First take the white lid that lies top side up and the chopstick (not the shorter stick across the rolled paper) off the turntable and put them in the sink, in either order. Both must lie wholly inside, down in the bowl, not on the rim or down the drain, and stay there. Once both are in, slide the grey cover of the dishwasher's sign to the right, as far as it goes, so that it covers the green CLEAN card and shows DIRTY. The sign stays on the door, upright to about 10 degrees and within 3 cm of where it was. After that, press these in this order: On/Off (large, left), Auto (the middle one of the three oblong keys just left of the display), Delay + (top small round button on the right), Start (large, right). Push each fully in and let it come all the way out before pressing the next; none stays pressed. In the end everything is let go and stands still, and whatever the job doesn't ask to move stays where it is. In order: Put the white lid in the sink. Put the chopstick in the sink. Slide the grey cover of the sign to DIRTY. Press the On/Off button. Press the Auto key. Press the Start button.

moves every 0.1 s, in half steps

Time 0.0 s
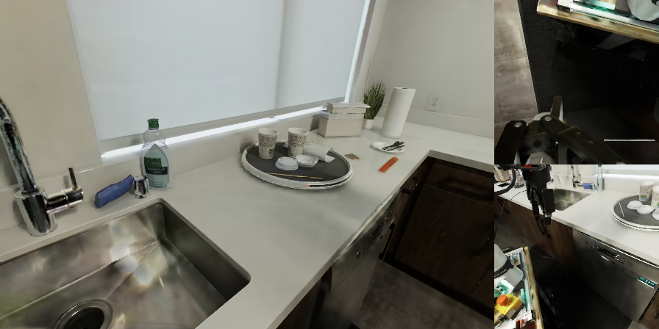C525 R646546347513597478418498442088e656467244

R508520524502498504500
R517540550504494506500
R520572592508490512500
R522594622508484516500
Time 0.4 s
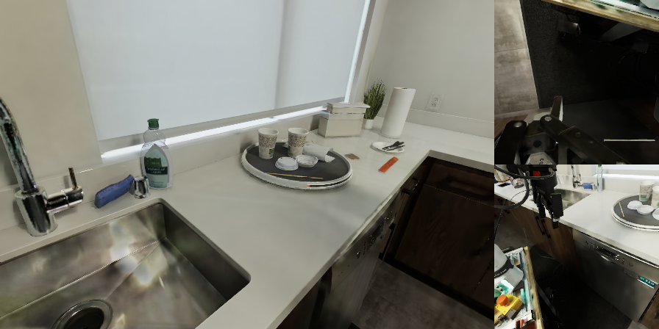C525 R647550352511598481419498441088e656466247

R506604644510482518500
R489606654510480520500
R455594659510478520500
R433580663512478520500
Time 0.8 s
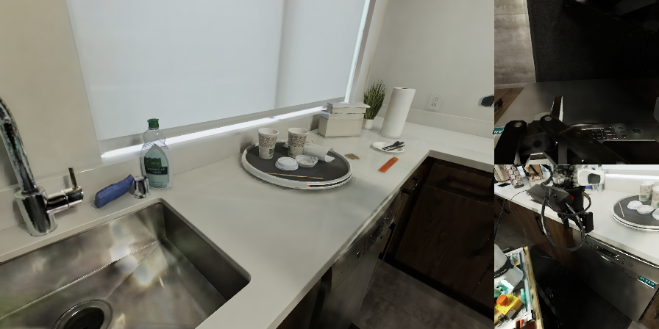C525 R645567374501599490426494433088e652462267

R409564662512478520500
R395554658514480518500
R380542650514480518500
R372536644514480516500
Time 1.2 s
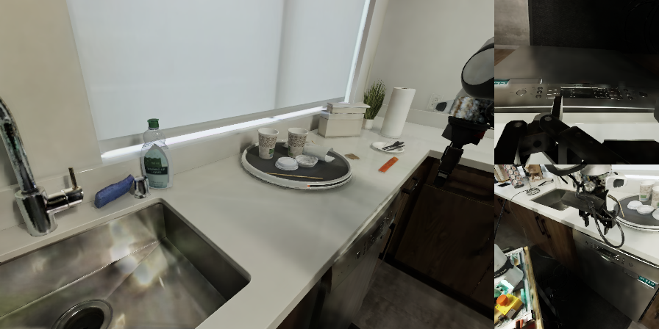C525 R629575395492600497433492426088e645462286

R364528636514482516500
R358524632514482514500
R354522630514482514500
R352520630516482514500
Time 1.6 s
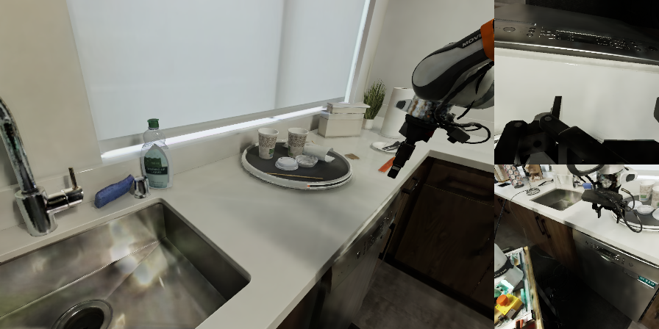C525 R607578412484599504440493420088e635466300

R352522630516482514500
R352524630516482514500
R352524630518482512500
R350524633518482512500
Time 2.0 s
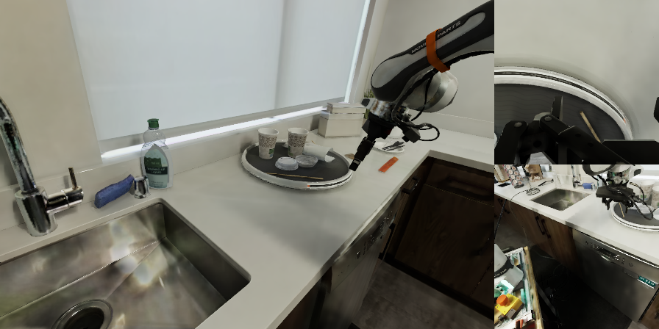C525 R585580428477597510447496415088e626473313

R348524633518482514500
R348526633518484514500
R356526628518484514500
R364524624518486512500
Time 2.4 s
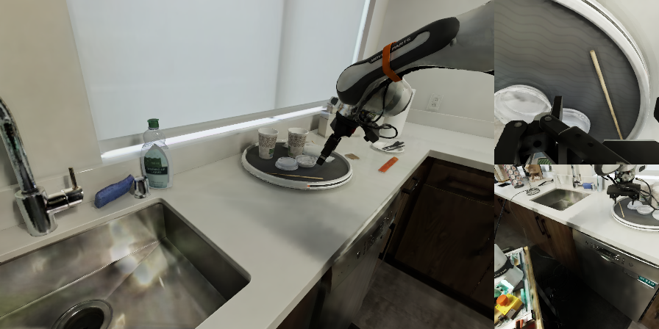C525 R564583443470594516454501411088e618484324

R384522610516488510500
R398518600514488510500
R423514581512492508500
R441510565508492508500
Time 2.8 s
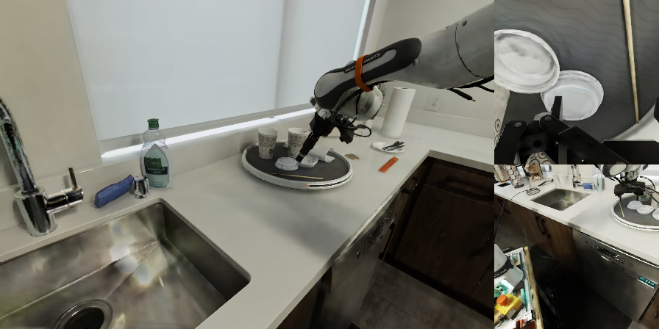C525 R550585454467592521458505409088e612495332

R459508549506494506500
R469504539504496506500
R478502526502496506500
R486502518
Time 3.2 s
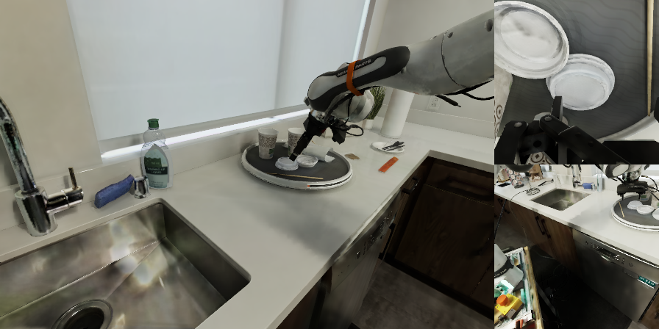C525 R546586458466591523459507409088e611500335

R492502512
R494502508
R496502508
R496502506
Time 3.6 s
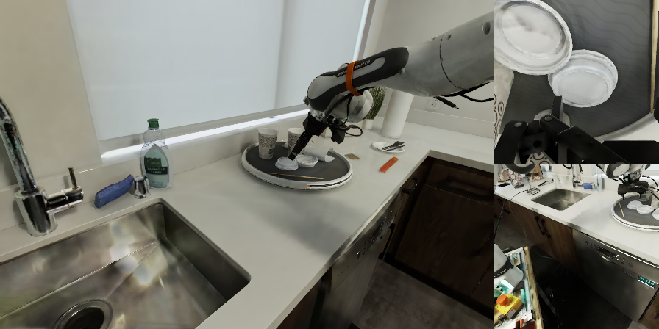C525 R545586460464591523459507409088e611501336

R498504502
hold
hold
hold
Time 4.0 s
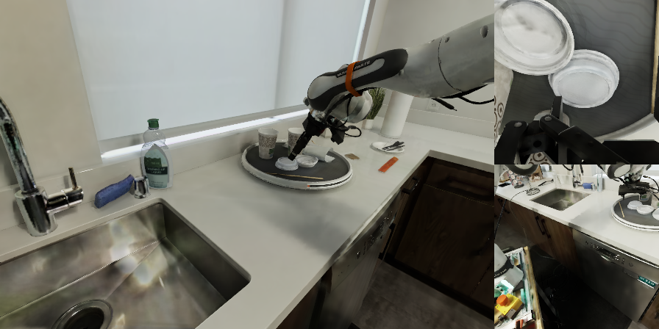C525 R545586460463590522460506409088e611502336

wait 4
R498510510
R494520524
R493528534
R491534544
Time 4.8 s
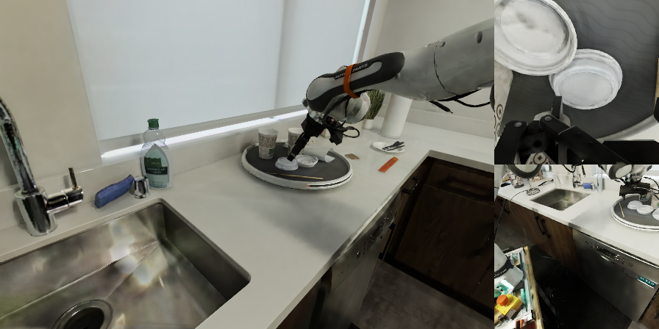C525 R544588462463591521460505408088e610505338

R491532542
R491524536
R492514526
R494506518
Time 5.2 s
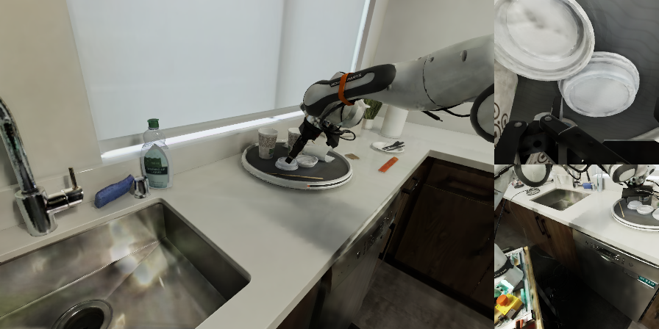C525 R543592465463590521461506408088e610512341

R496500512
R498498508
R498498506
R500500506
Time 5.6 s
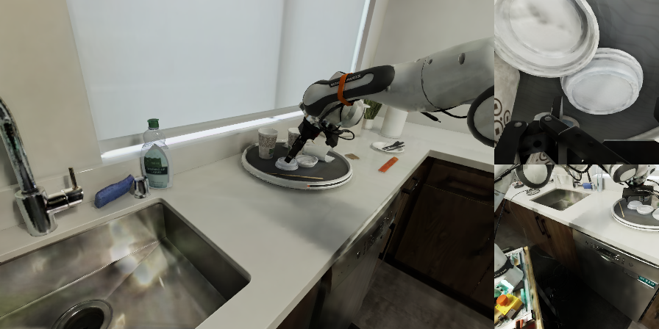C525 R543592466463590521461506408088e610513342

R500502504
R502504504
R502502502
hold
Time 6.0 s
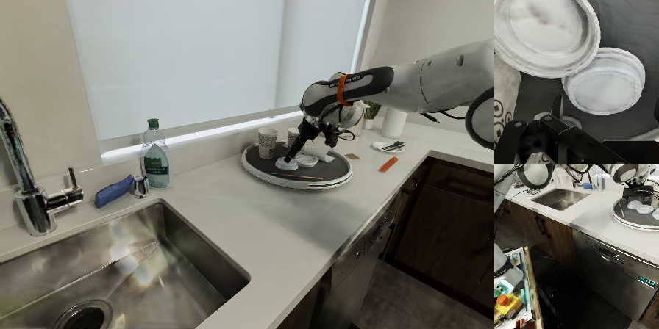C525 R543592467463590522460506409088e610514342

hold
hold
hold
hold
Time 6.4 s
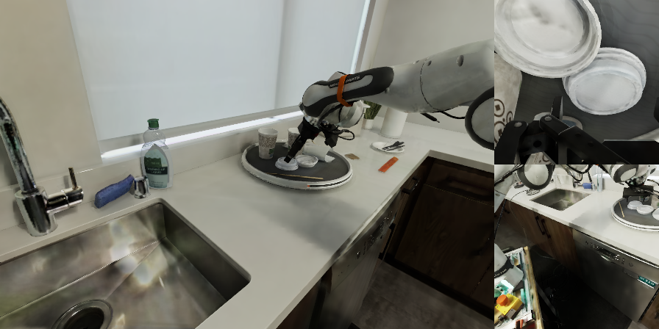C525 R543592467463590522460506409088e610514342

hold
R498510500
R494518502
R490526504
R488532508
R488530510
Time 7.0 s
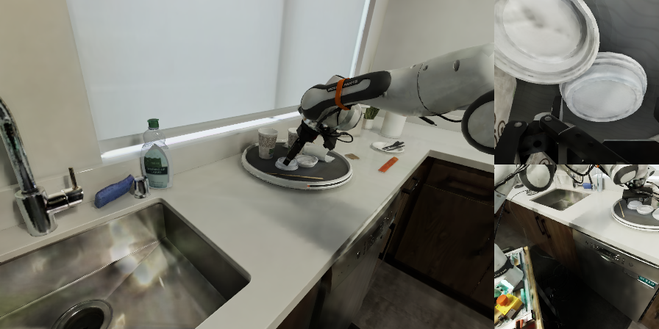C525 R542595467464591521460505408088e609516343

R488526512
R492516512
R494508510
R496502508
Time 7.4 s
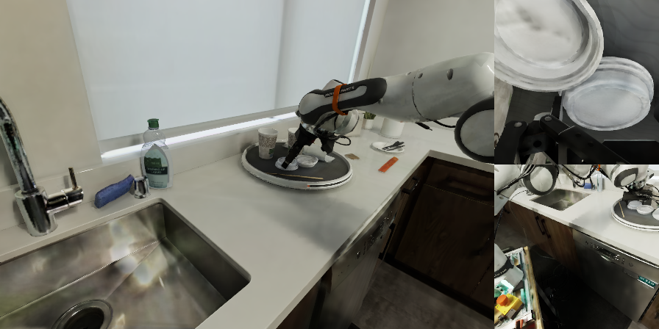C525 R541598468464591521460505409088e609520343

R498498506
R498498504
hold
hold
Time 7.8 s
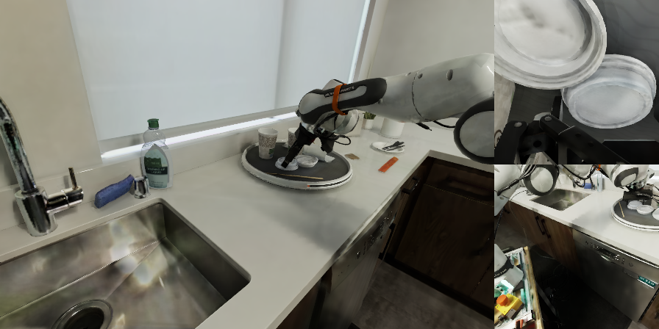C525 R541598468463591522460506409088e609520344

hold
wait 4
R498502500
R496504500
R496504500500500498460
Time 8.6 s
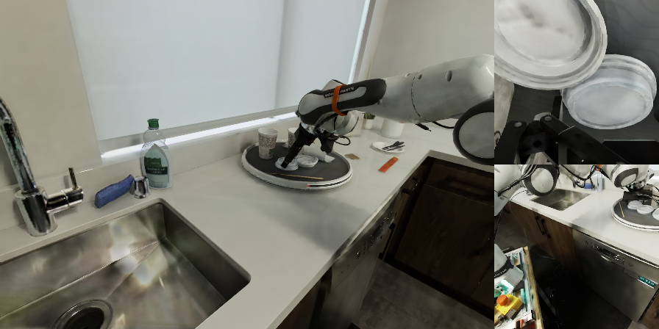C525 R541598468463590522460506409087e609521344

R496502500500500498460
R498502500500500498460
R500508498500500498460
R500508498500500498460
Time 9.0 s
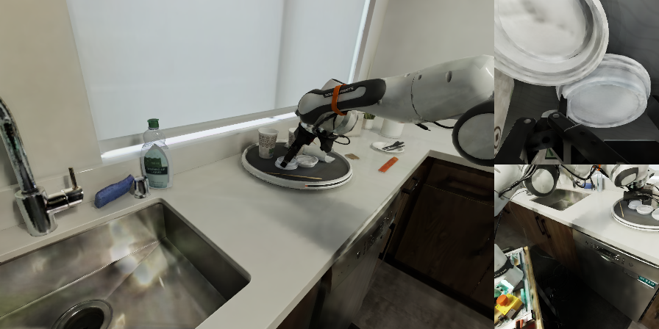C525 R540598468463590522460506409078e608521344

R500506498500500498460
R500506498
R500506498
R500506498
R500506498
R502506498
R502506498
R496498492
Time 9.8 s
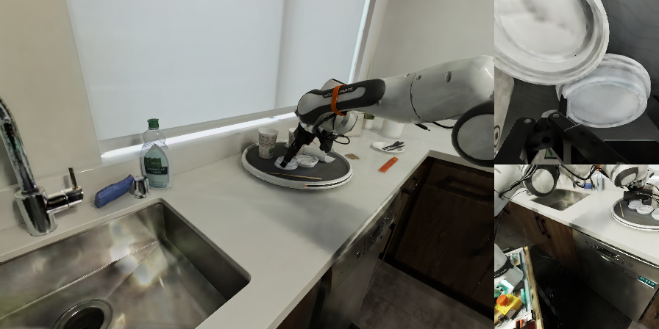C525 R540598469464591522460506409078e608521344

R490492486
R480472476
R473452466
R473434458
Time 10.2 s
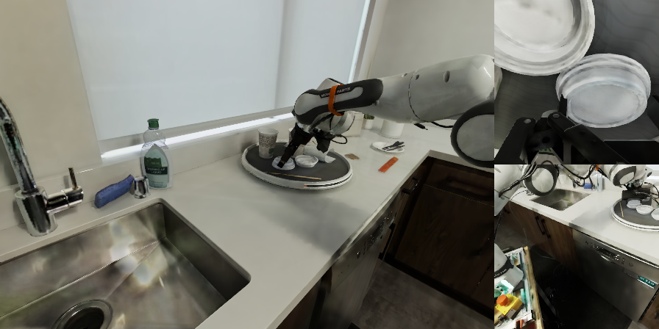C525 R536597467464591522460507408078e607520343

R479416454
R489414456
R499420460
R507442466
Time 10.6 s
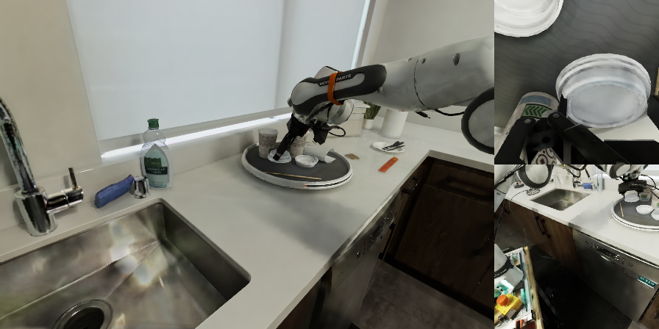C525 R532587463464590523460507409078e605514340

R514462474
R516476480
R514482482
R512480484
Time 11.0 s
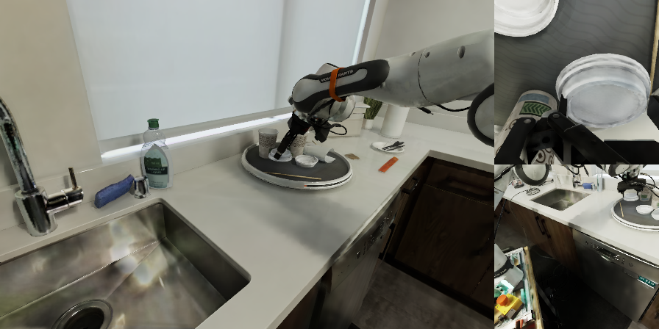C525 R532586462464591522460507409078e606512339

R510478486
R508478486
R508486488
R506498490
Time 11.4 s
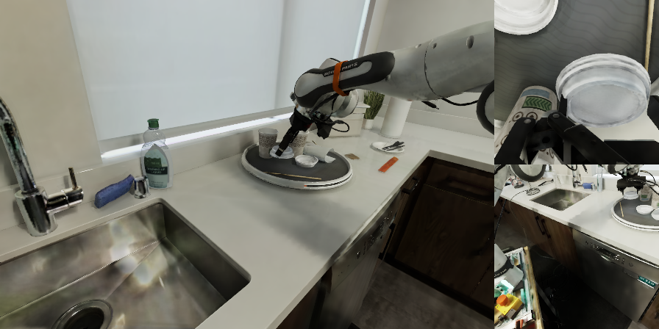C525 R534583460464591522460507409078e606508337

R502506494
R498508498
R496506504
R496502506
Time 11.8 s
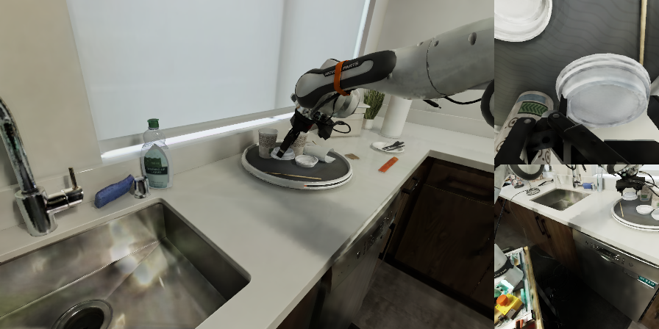C525 R534584459465591521460506409078e607507337

R496498508
R496498508
R496498508
R496500508
R496500506
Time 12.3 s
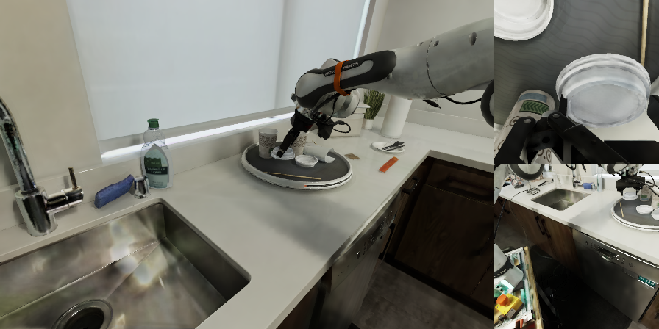C525 R534583459465591522459506409078e607507337

R496500506
R496502504
R496502504
R496502504
R496502504
R498502504
hold
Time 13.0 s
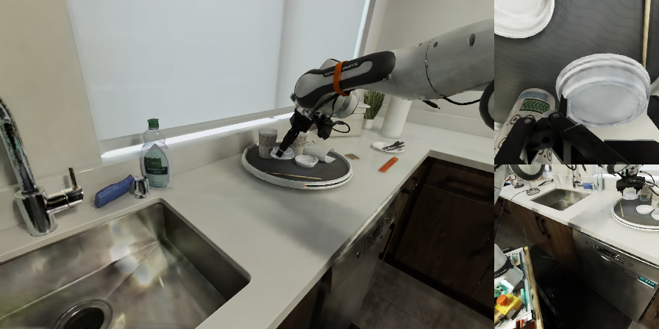C525 R534583460465591522460506409078e606507337

hold
hold
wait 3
R490500484498502500490
R475500468498504500490
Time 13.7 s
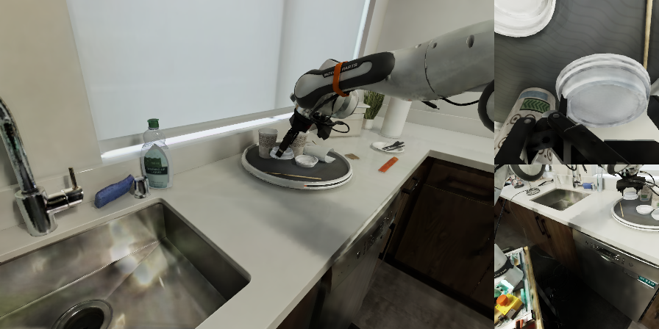C525 R533584460464591522460506409078e606508337

R449498433496508498490
R426498401496514496490
R408496368496518494490
R405492346496522492490
